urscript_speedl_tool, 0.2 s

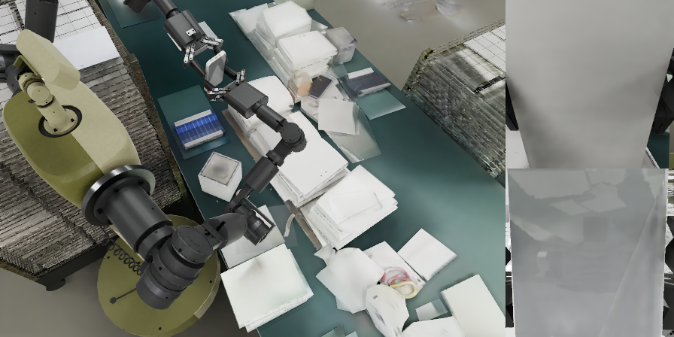R -125 752 818, -68 5 73, -73 0 -69, 76. L -119 717 811, 62 43 -66, -72 -1 -69, 76. Camera 1235, 0 85 52, 100 0 0

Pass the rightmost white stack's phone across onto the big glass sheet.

speedl(in_tool([0.000, 0.000, 0.000, 0.00, 0.00, 0.00]), a=5) # right
rq_move(0) # right
speedl(in_tool([0.000, 0.000, 0.000, 0.00, 0.00, 0.00]), a=5) # left
rq_move(40) # left
